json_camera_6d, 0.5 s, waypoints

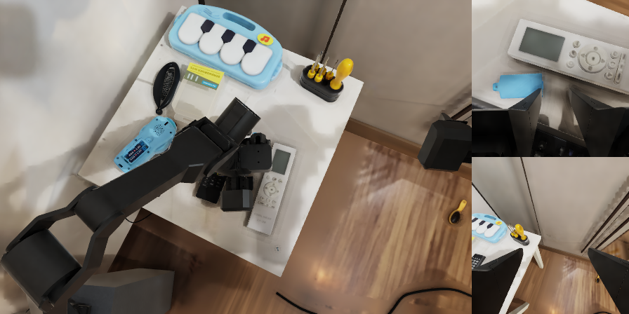R 333 -46 491, 9 -58 81, 99 10 -4, 86. L 31 28 766, 44 20 88, 1 97 -22, 36. Camera 762, 0 -26 -96
{"right": {"position": [0.333, -0.046, 0.491], "rotation": [0.060, -0.806, -0.589, 0.994, 0.100, -0.036], "gripper": 0.086}, "left": {"position": [0.031, 0.028, 0.766], "rotation": [0.899, -0.104, -0.425, 0.008, 0.975, -0.222], "gripper": 0.036}}

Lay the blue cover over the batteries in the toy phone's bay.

{"right": {"position": [0.333, -0.046, 0.491], "rotation": [0.060, -0.804, -0.591, 0.994, 0.100, -0.036], "gripper": 0.086}, "left": {"position": [0.030, 0.022, 0.758], "rotation": [0.847, -0.517, -0.125, 0.452, 0.823, -0.345], "gripper": 0.036}}
